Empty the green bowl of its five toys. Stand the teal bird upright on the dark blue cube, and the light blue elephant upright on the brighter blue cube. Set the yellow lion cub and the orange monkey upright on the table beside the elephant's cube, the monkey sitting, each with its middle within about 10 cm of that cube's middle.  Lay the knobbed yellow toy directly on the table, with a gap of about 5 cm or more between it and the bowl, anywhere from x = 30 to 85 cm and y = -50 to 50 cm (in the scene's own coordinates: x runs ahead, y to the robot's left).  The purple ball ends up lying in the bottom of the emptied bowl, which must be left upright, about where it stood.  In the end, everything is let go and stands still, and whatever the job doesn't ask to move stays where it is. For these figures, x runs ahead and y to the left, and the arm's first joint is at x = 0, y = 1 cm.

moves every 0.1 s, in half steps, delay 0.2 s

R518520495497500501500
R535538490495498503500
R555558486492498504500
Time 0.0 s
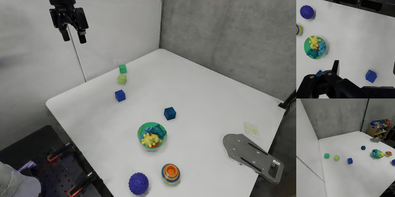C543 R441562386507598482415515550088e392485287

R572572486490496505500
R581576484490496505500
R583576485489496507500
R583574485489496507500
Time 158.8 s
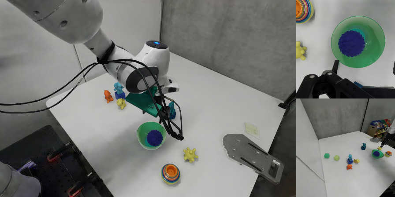C543 R512637363500600500419500559087e438498308

R504504501
R504504501
R504504501
R504504501
R504504501
R504504501
R504504501
R504504501
R504504501
R504502501
R505502504
R505500504
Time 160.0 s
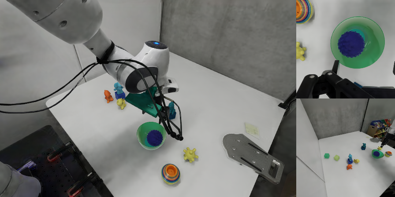C543 R512637363500600500419500559087e438498308

R505500504
R505500504
hold
hold
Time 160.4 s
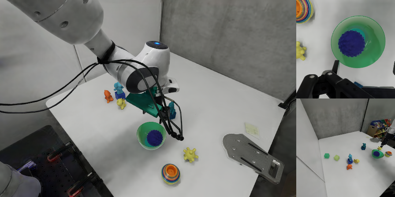C543 R512637363500600500419500559087e439498308

done
